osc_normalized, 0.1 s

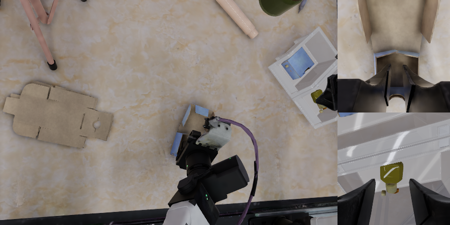R 391 -458 44, 25 14 -96, 42 -91 -2, 55. L 254 -21 24, 60 -18 -78, -31 -95 -1, 21. Camera 302 199 703, 5 -24 -97, -1 -97 24

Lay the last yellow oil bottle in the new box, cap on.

[0.001, 0.000, -0.019, 0.000, 0.000, 0.000, -0.22, 0.000, 0.000, 0.000, 0.000, 0.000, 0.000, 0.55]
